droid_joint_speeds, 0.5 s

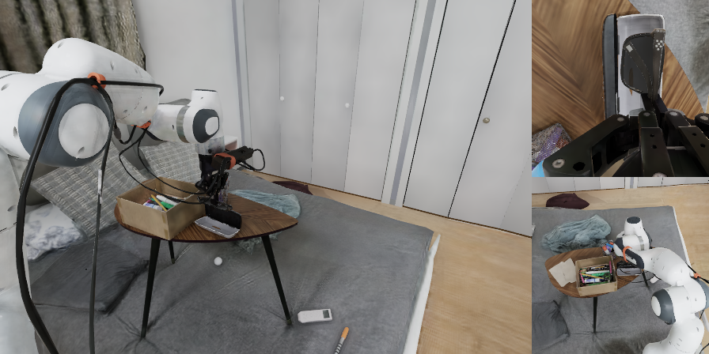R joints -27 13 32 -108 -7 117 -72, 598 25 117, 0 0 -100, -99 16 0, 6. Camera -84 -475 567, 83 38 -41, 42 -91 -1

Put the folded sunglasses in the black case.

[0.01, 0.07, -0.02, -0.20, -0.07, 0.25, 0.03, 1.00]
